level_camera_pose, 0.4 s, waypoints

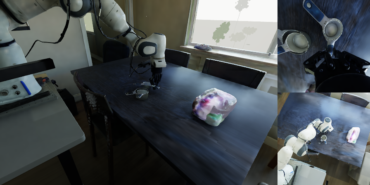R 114 451 847, -1 100 -1, 59 1 81, 24. Camera 482, 0 50 86, 100 1 0
R528613462499600499559501581024

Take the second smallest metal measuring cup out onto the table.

R529613461499600499559501581050
